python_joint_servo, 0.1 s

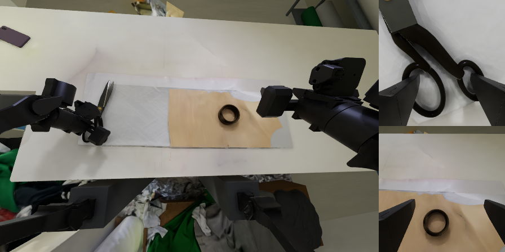R joints 1 69 73 -45 -1 0, 347 -302 273, 75 3 -66, 3 -100 -2, 86. L joints -1 102 62 -52 0 28, 292 306 19, -3 -1 -100, -49 -87 2, 62. Camera 193 -45 539, 23 -7 -97, -2 -100 7
right.servo_j([0.014, 1.212, 1.275, -0.790, -0.019, 0.006])
right.gripper.move(0.086)
left.servo_j([-0.011, 1.779, 1.087, -0.913, 0.004, 0.494])
left.gripper.move(0.062)

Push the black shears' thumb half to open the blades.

left.servo_j([-0.035, 1.796, 1.107, -0.915, 0.010, 0.325])
left.gripper.move(0.072)
